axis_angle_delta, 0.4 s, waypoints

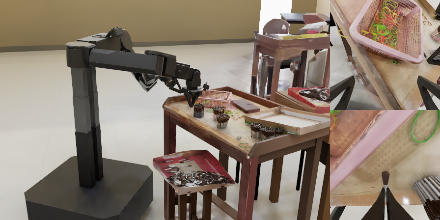R 474 91 35, -2 -2 -100, 78 -63 0, 2. L 368 224 65, 78 -3 -63, 27 -89 37, 99. Camera 998 -1725 695, -33 88 -34, 94 35 0

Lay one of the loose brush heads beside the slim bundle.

right position: 0.2 0.0 -1.9; rotation: -0.95 0.28 0.13 0.6; gripper: 0.0
left gripper: 9.9
